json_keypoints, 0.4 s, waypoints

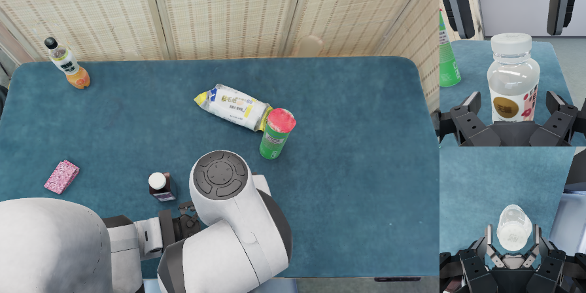R 312 -18 192, -1 1 -100, -98 -21 1, 69. L 311 -16 103, 21 -93 -29, -98 -21 -2, 85. Camera 202 -26 875, 39 1 -92, 0 -100 -2
{"right": {"points": [313.2, -18.9, 311.8, 355.6, -8.6, 191.5, 268.8, -27.1, 192.1]}, "left": {"points": [286.1, 96.3, 137.2, 259.8, -26.9, 101.4, 362.4, -4.8, 103.9]}}

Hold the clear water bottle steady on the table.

{"right": {"points": [313.2, -23.7, 305.9, 356.2, -14.7, 185.8, 269.3, -32.6, 186.1]}, "left": {"points": [287.6, 91.5, 135.7, 260.8, -31.1, 98.4, 363.3, -8.5, 98.1]}}
